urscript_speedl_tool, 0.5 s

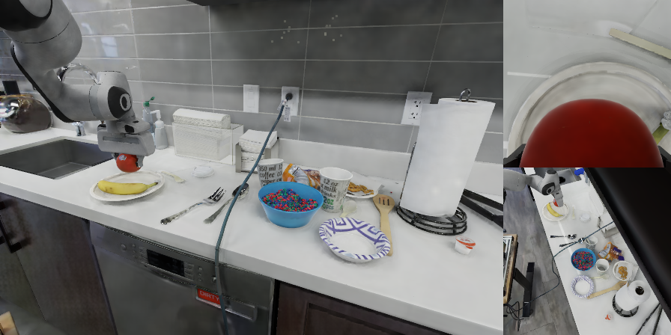R -408 318 797, 2 100 -1, 95 -2 -31, 67. Camera 400, 1 38 92, 100 -1 0

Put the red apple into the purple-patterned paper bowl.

speedl(in_tool([0.000, 0.000, -0.001, 0.00, 0.00, 0.00]), a=5)
rq_move(60)
